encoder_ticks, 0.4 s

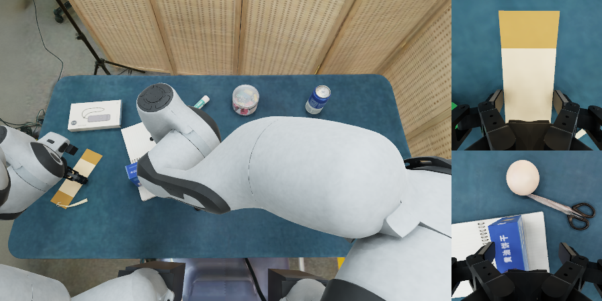R joints 24 17 23 -123 -10 138 79, 393 160 133, 0 0 -100, -95 -32 0, 85. L joints 28 18 11 -145 -13 163 27, 343 551 13, 0 0 -100, -35 -94 0, 66. Camera 147 17 839, 37 2 -93, 6 -100 1
2319,2239,2307,653,1939,3615,2952,85,2364,2256,2175,400,1899,3898,2350,66

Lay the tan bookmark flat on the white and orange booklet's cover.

2319,2239,2307,653,1939,3615,2951,85,2340,2187,2207,382,1944,3850,2316,52
